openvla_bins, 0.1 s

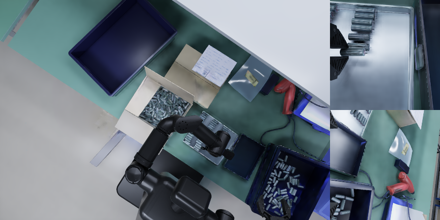R 573 454 1203, 14 -76 63, 98 18 -1, 108. L 327 190 1472, 20 -19 96, -48 84 26, 13. Camera 1513, 0 -5 -100

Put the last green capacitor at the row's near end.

128 128 128 128 128 128 255 128 127 130 129 128 128 15
